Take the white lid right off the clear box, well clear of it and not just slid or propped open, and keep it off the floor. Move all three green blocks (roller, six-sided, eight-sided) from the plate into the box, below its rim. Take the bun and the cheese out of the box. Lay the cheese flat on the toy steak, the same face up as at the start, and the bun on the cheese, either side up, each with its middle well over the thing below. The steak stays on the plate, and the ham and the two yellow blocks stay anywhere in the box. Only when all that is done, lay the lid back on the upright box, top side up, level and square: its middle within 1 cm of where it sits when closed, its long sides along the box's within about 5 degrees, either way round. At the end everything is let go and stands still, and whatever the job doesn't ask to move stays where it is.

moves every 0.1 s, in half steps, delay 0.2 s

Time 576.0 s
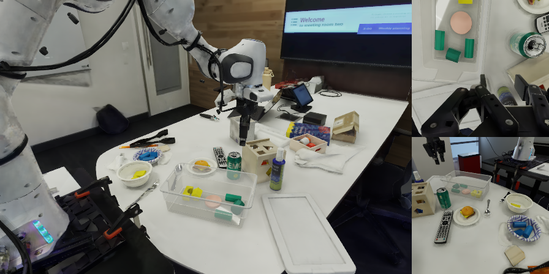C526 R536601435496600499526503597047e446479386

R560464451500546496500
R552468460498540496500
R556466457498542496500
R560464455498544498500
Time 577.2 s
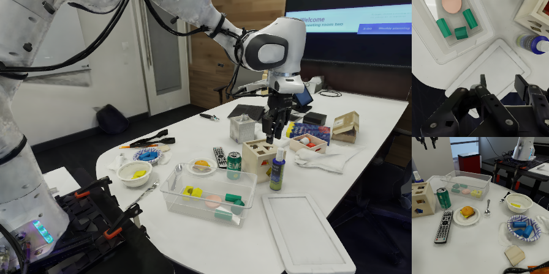C526 R556588412498600501573501568047e450479379

R543494486498524496500
R539496489498520496500
R535496493498518498500
R533496495498516498500
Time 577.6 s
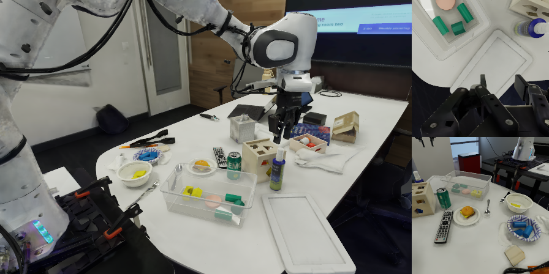C526 R561586407498600501580501560047e452481378

R533496493498516498500
R533496493498516498500
R531496493498516498500
R526498496498512498500
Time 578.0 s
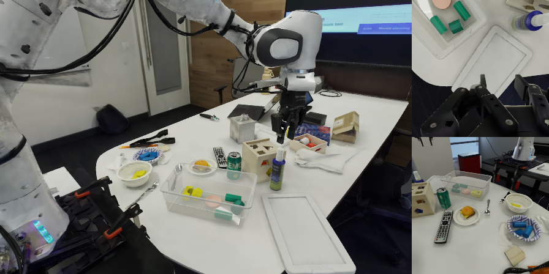C526 R563585406499600501583501555047e453481378

R522500500498510498500
R520502504498508498500
R518502506498506498500
R518502506498506498500
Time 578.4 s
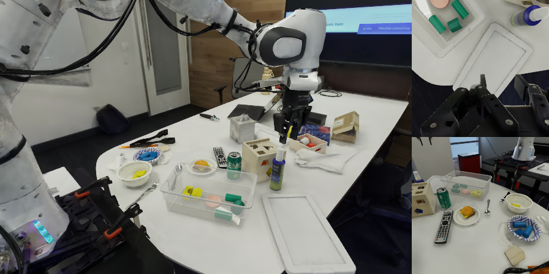C526 R564584404499600501585501553047e453482378

R518502506498506498500
R516502505498506498500
R512502503
R506500502
